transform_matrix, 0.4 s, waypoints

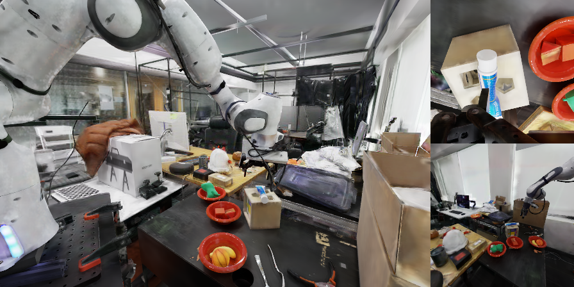R 709 -106 269, 13 24 -96, -72 69 8, 87. Camera 179 -564 558, 56 80 -20, 82 -57 0
matrix: -0.687 -0.716 0.126 0.709 -0.680 0.694 0.236 -0.106 -0.256 0.077 -0.964 0.269; gripper: 0.087

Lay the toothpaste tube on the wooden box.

matrix: -0.683 -0.717 0.139 0.701 -0.678 0.693 0.246 -0.103 -0.272 0.074 -0.959 0.275; gripper: 0.088
